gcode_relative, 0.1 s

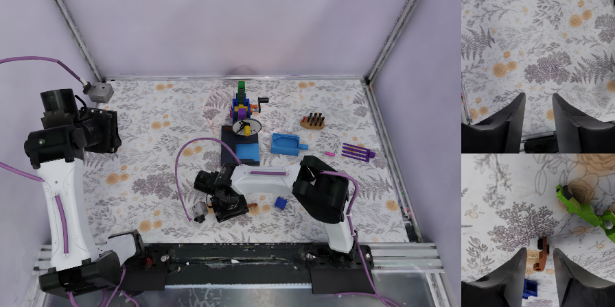R 154 -8 25, 0 -1 -100, 94 35 0, 31. L 239 327 311, 69 -12 -71, -17 -99 1, 30. Camera -192 20 958, 51 0 -86, -1 -100 0

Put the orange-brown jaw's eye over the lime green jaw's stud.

T1 G91 G1 X0.0 Y-0.1 Z-0.9
T2 G91 G1 X0.0 Y0.0 Z0.0 A0.0 B0.0 C0.0 S30.1
